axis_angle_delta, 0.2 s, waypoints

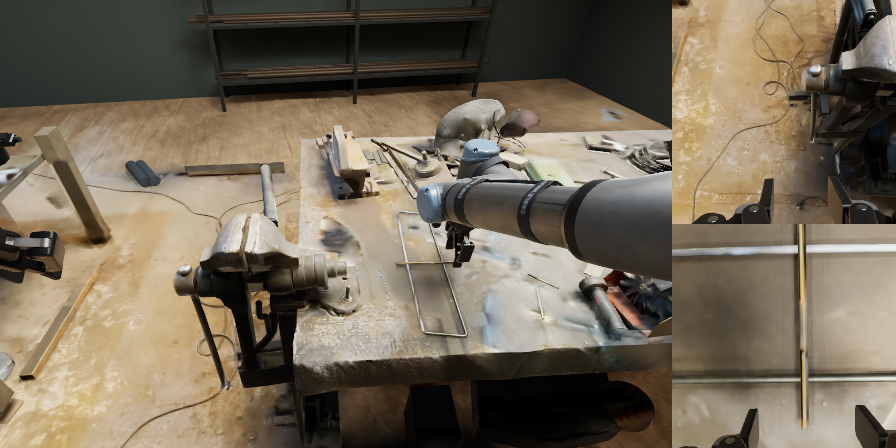R 660 -368 33, -1 0 -100, 99 -15 -1, 69. L 378 368 387, 49 1 -87, -3 -100 -3, 40. Camera 5 60 712, 77 -13 -62, -17 -99 0

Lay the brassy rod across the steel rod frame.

right position: 0.0 0.0 3.4; rotation: -0.31 -0.95 0.01 0.4; gripper: 8.7
left position: 0.0 0.0 0.0; rotation: -0.89 0.46 -0.04 0.2; gripper: 4.0
